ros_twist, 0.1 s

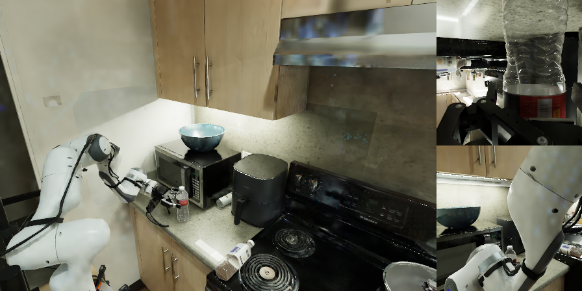R 594 167 111, 44 -85 -28, 89 45 1, 88. Camera -125 -718 852, 70 62 -35, 67 -75 0

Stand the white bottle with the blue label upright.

twist: {linear: {x: -0.029, y: 0.055, z: 0.031}, angular: {x: 0.00, y: 0.00, z: 0.00}}
gripper: {position: 0.088}
